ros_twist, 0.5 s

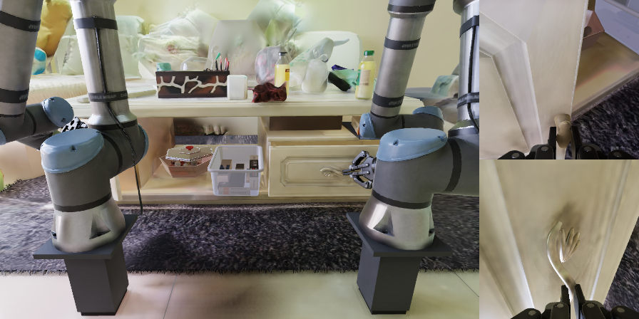R 380 -376 110, 71 57 -41, -50 0 -87, 9. L 365 476 150, 64 -43 -64, -56 -83 0, 17. Camera -570 -3 493, 94 1 -33, 0 -100 -1

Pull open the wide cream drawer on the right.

right_twist: {linear: {x: -0.053, y: 0.000, z: 0.000}, angular: {x: 0.00, y: 0.00, z: 0.00}}
right_gripper: {position: 0.000}
left_twist: {linear: {x: -0.043, y: 0.040, z: 0.000}, angular: {x: 0.00, y: 0.00, z: -0.24}}
left_gripper: {position: 0.000}
